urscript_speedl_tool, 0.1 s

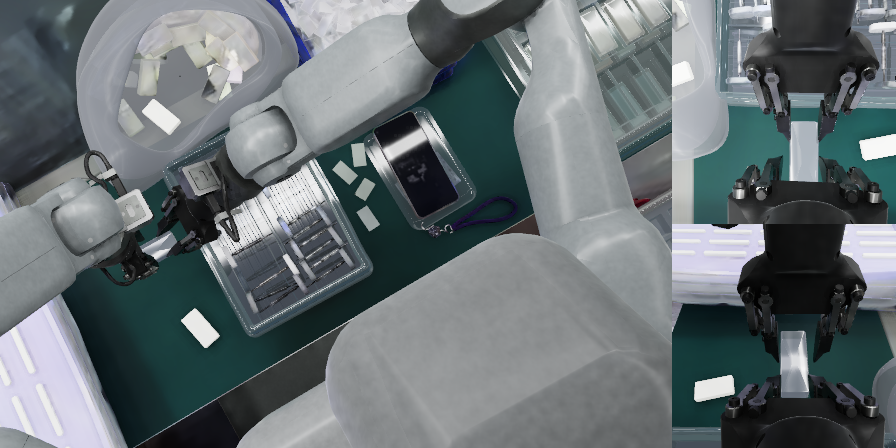R -253 1229 168, -54 78 -32, -50 0 86, 31. L -279 1226 156, 7 100 5, 51 0 -86, 42. Camera 1336, 0 99 16, 100 0 0

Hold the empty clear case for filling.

speedl(in_tool([0.000, 0.000, 0.000, 0.00, 0.00, 0.00]), a=5) # right
rq_move(188) # right
speedl(in_tool([-0.005, -0.013, -0.001, 0.03, 0.00, -0.01]), a=5) # left
rq_move(124) # left
